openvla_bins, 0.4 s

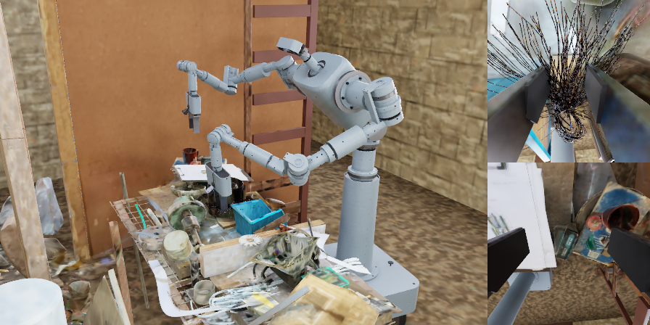R -251 -173 2298, 0 94 34, -31 -32 89, 88. L -90 179 1846, 7 88 47, -48 -38 79, 38. Camera 896, 0 -94 -34

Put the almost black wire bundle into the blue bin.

128 128 128 128 128 128 254 162 86 93 119 110 139 93
